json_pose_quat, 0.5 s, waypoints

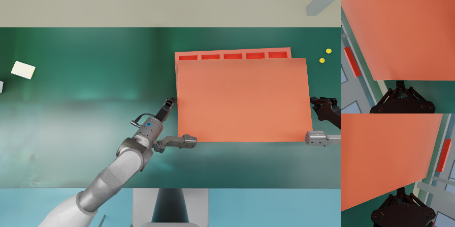R 420 -493 87, 71 30 -64, 59 24 77, 0. L 414 -10 85, 66 -39 -64, -55 33 -77, 0. Camera 293 -3 735, 11 0 -99, 1 -100 0
{"right": {"position": [0.420, -0.493, 0.087], "rotation": [0.236, 0.502, 0.753, 0.355], "gripper": 0.000}, "left": {"position": [0.414, -0.010, 0.085], "rotation": [0.209, -0.448, 0.788, -0.367], "gripper": 0.000}}

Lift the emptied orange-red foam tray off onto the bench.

{"right": {"position": [0.419, -0.484, 0.086], "rotation": [0.235, 0.502, 0.753, 0.355]}, "left": {"position": [0.413, -0.019, 0.084], "rotation": [0.209, -0.449, 0.788, -0.366]}}
